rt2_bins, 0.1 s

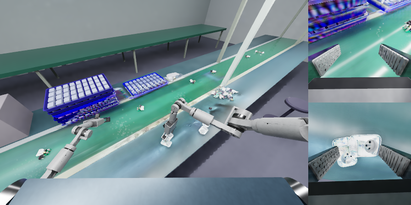R 455 -106 47, -1 4 -100, 74 -67 -3, 81. L 608 432 83, 75 -2 -66, 0 -100 3, 81. Base. Camera 56 0 815, 71 0 -70, 0 -100 -1

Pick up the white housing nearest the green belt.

0 127 129 128 128 128 128 0 128 128 128 128 128 128 0 128 128 128
